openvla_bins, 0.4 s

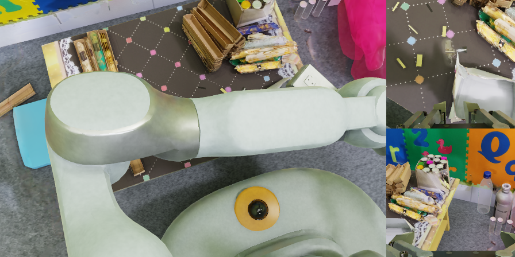R 404 -88 673, -47 -50 72, 82 -56 15, 102. L 178 -29 795, -19 -3 98, 65 -75 10, 22. Camera 844, 0 -25 -97

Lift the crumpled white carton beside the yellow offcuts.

128 128 128 128 128 128 255 128 128 134 128 129 129 50
